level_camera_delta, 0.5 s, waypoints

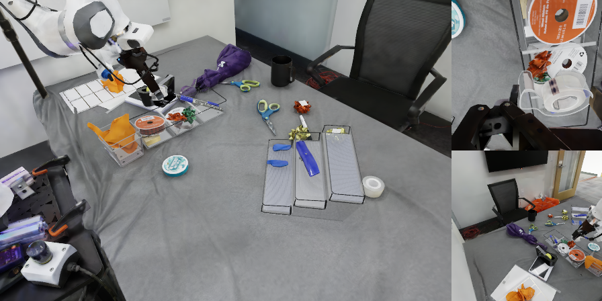R -243 464 792, 27 95 14, -43 -1 90, 77. Camera 632, -4 68 74, 100 6 0

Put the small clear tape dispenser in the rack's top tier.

R686501409503522491461
